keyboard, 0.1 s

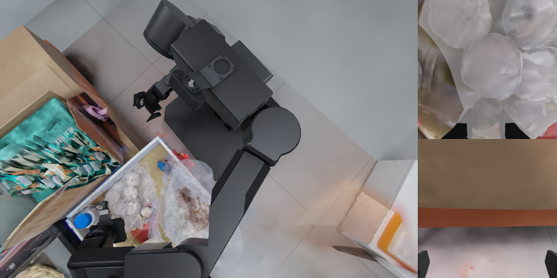R -337 992 285, -69 56 -46, -63 -16 76, 99. L -318 754 -180, -6 98 18, 99 4 15, 24. Base. Camera 801, 0 99 15, 100 0 0

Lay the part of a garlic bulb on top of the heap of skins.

L> d8 r19 s4 k1 q2 j1 x5 B 0 0 -0.1
